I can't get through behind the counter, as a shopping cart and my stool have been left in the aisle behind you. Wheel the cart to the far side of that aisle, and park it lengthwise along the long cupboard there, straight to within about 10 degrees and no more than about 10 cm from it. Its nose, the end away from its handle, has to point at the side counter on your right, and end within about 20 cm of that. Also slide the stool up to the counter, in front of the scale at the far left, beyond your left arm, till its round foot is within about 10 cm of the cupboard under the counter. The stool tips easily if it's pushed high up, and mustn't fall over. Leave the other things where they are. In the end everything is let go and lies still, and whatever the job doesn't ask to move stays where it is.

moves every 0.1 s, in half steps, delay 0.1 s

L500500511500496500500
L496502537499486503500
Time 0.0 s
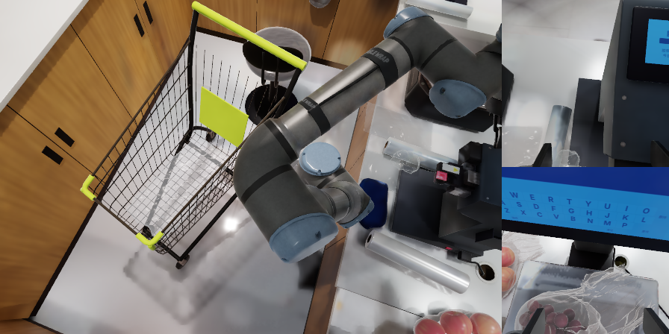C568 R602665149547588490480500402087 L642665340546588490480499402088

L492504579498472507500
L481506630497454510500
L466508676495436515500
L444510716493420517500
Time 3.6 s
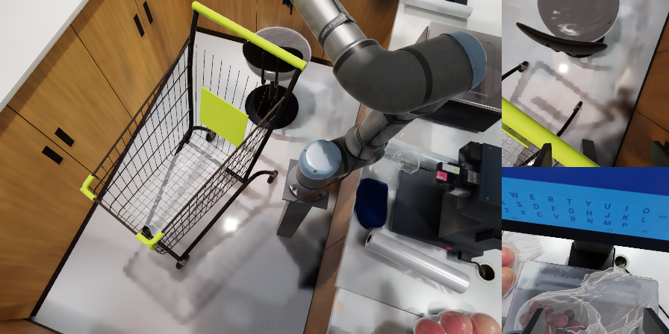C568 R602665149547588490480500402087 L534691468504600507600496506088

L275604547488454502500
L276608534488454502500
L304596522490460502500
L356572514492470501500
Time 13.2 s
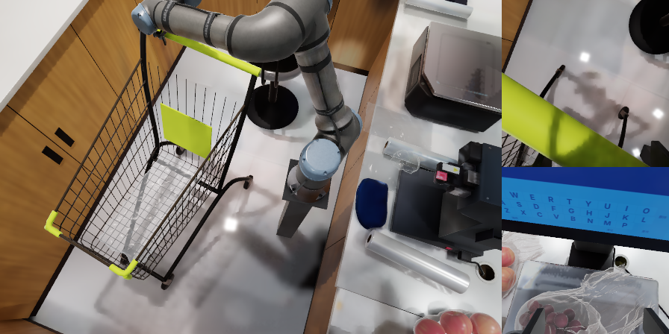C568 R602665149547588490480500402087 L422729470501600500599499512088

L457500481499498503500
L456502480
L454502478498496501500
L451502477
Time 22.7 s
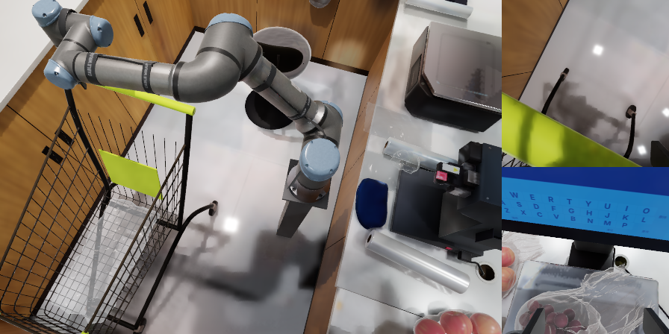C568 R602665149547588490480500402087 L357731420501600499598499519088

L528494494502472499500
L537492491502476499500
L542488487500484500500
L543488484501488502500
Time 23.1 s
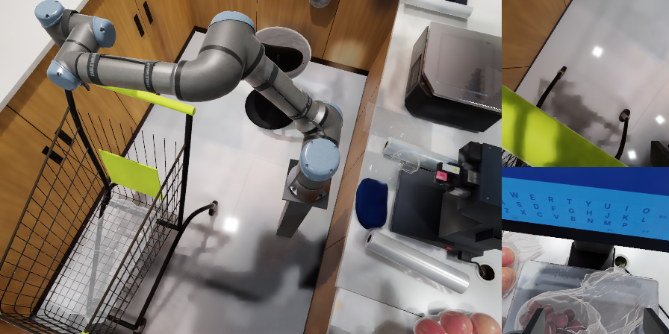C568 R602665149547588490480500402087 L360732420502600500596498529088

L545488484501492502500
L545488484501494502500
L544488482
L535488485
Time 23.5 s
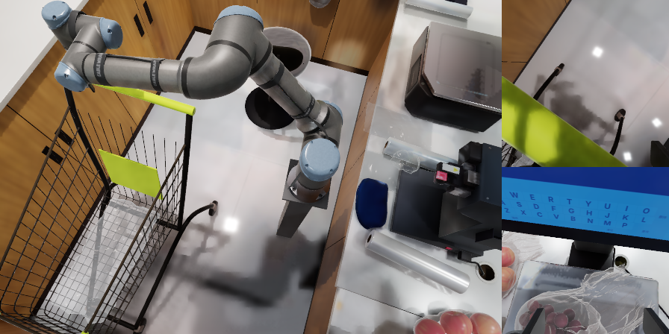C568 R602665149547588490480500402087 L365731418501600500594499533088

L535488485
L537488485
L540488486
L541488485
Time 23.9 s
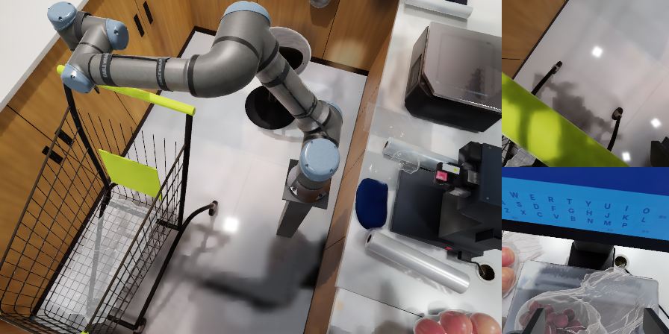C568 R602665149547588490480500402087 L370730417501600500594499533088

L541490485
L540490486
L535490485
L531490487500502500500
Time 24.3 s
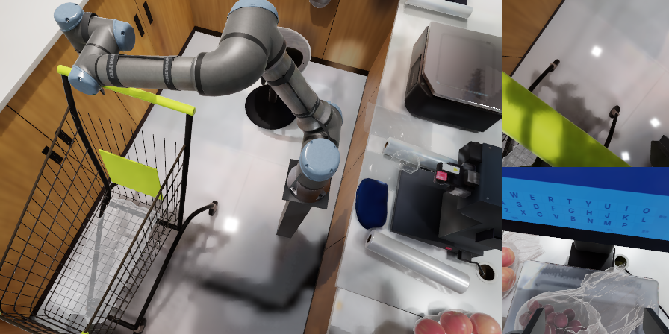C568 R602665149547588490480500402087 L374729415501600500594499533088

L528490488
L526490489500504500500
L523490492501506502500
L521490493501506502500
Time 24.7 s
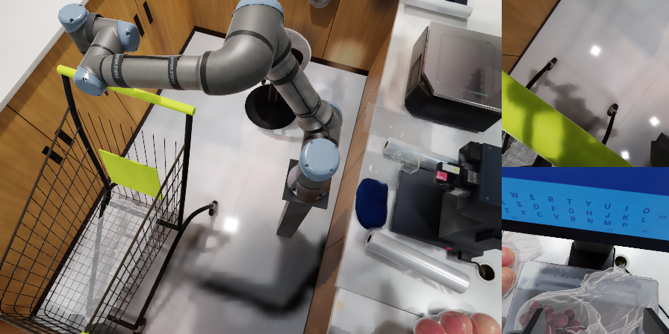C568 R602665149547588490480500402087 L379729414502600500595498533088

L519490493501506502500
L516492492
L516492492501506502500
L514492493
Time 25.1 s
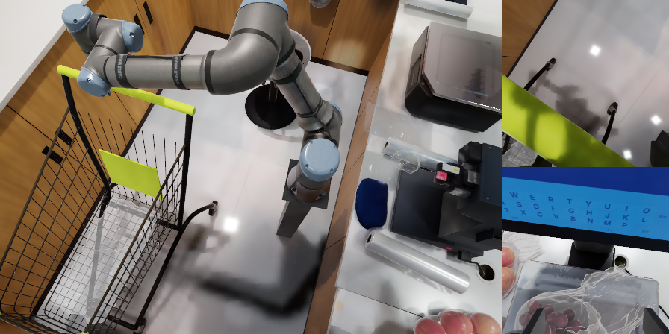C568 R602665149547588490480500402087 L381728413501600500595499530088

L512492493
L511492494500504500500
L509492495
L509492497500504500500
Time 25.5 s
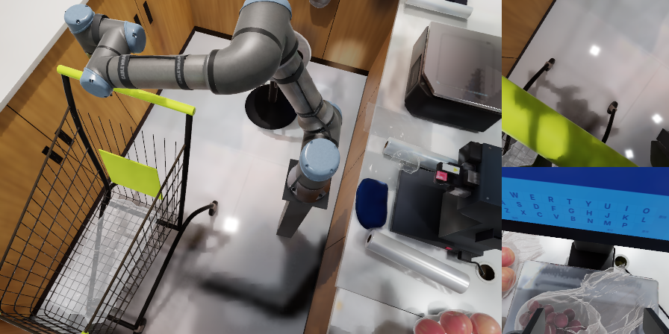C568 R602665149547588490480500402087 L383728412501600501596499528088

L509492497
L509494497
L509494495500504500500
L509494495
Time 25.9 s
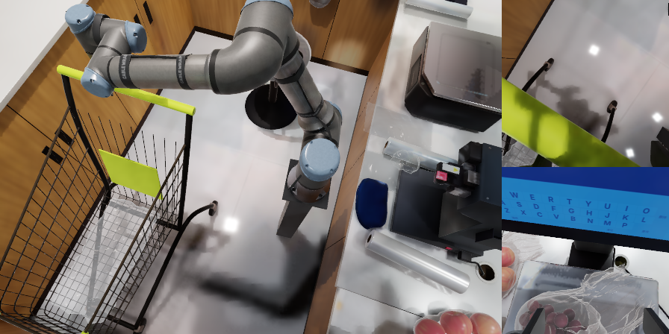C568 R602665149547588490480500402087 L384728412501600501596498527088

L507494495
L507492495
L507492495501504502500
L508492497
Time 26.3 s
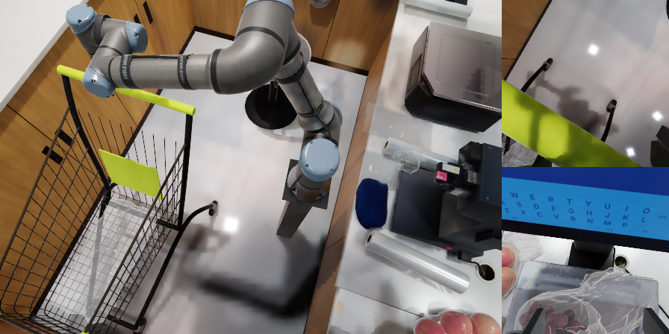C568 R602665149547588490480500402087 L385728412502600500597498526088

L508494497
L506494498
L506494498
L504494499
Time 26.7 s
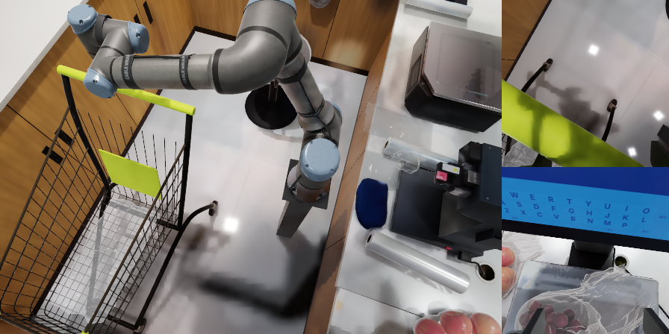C568 R602665149547588490480500402087 L385727411501600501597499525088

L502494499
L502494499
L500494500
L500496500
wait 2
L500498500500504500500
L500500500500510500500
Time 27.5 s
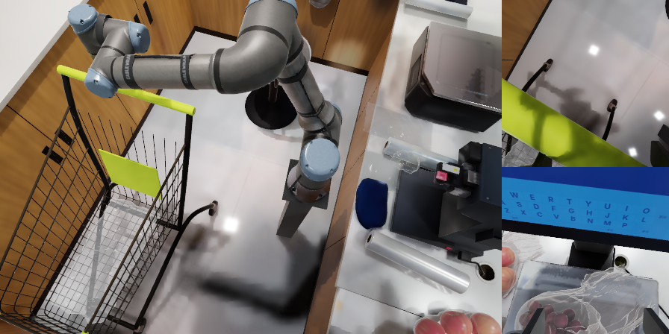C568 R602665149547588490480500402087 L386727411501600501597499524088

L501502502500510500500
L499504504500510500500
L499504509500508500500
L498506513
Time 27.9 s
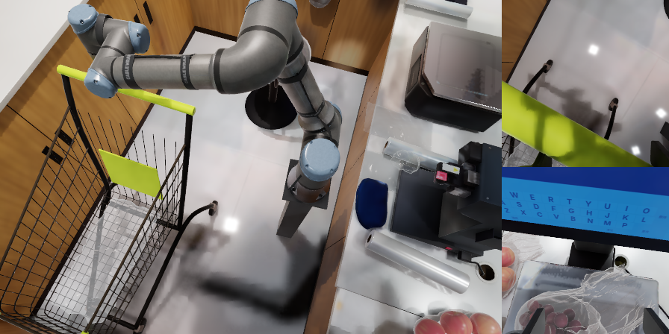C568 R602665149547588490480500402087 L386727411501600501598499521088

L499508520
L499508526
L496510536
L496508542
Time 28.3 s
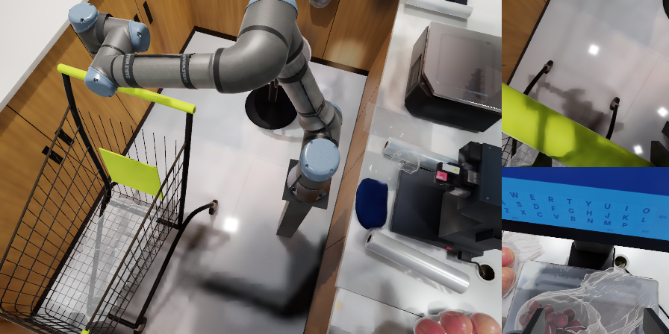C568 R602665149547588490480500402087 L386727412501600500598499519088

L496508548
L497506552
L496508554
L497508544
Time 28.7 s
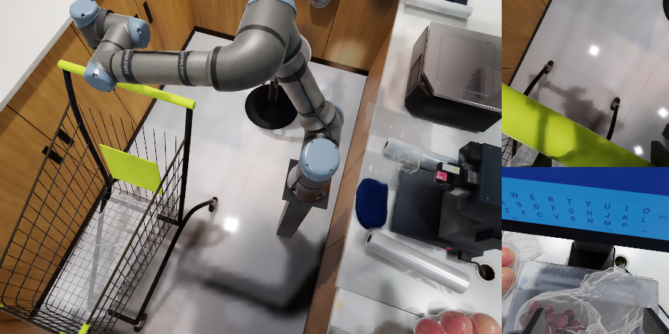C568 R602665149547588490480500402087 L385727417500600501598500519088

L496510542
L497508544
L497508546
L497506550
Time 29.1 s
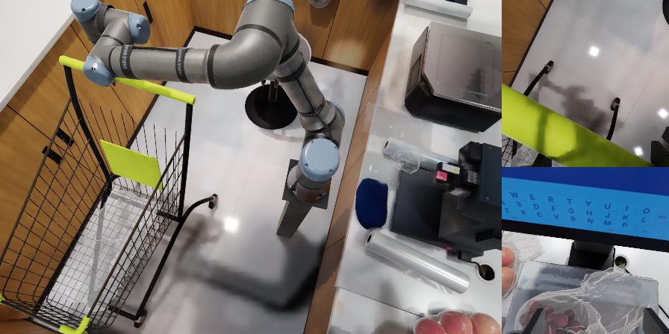C568 R602665149547588490480500402087 L384727422500600501598500519088

L497506552
L499506543
L497506544
L497506544
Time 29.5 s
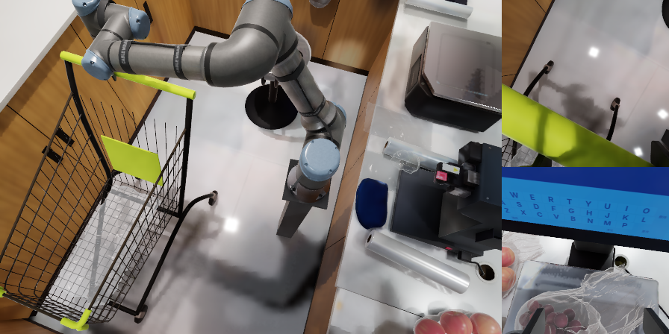C568 R602665149547588490480500402087 L384727427500600501598499519088

L495508546
L497508550
L496510553
L499510543
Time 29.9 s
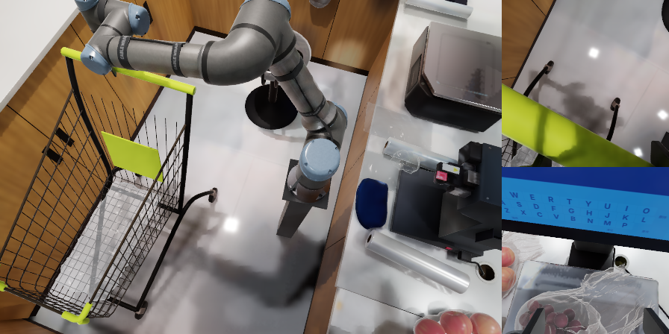C568 R602665149547588490480500402087 L383727432500600501598499519088

L497510544
L497508544
L497510546
L497508550
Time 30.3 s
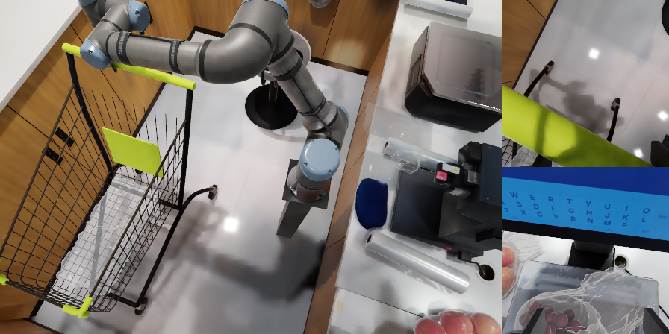C568 R602665149547588490480500402087 L383728437500600501598500519088

L497510552
L499508543
L499508543
L499506543
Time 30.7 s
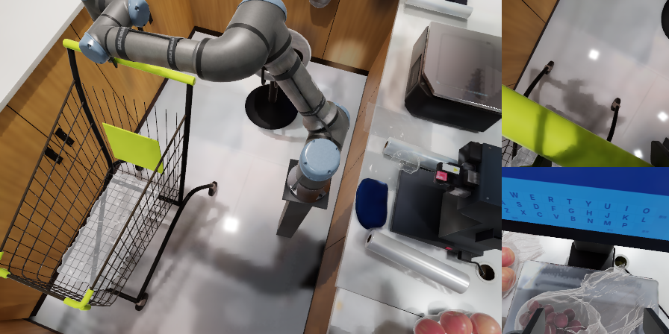C568 R602665149547588490480500402087 L382728443500600501598500519088

L498506547
L497504550
L496504554
L497504544
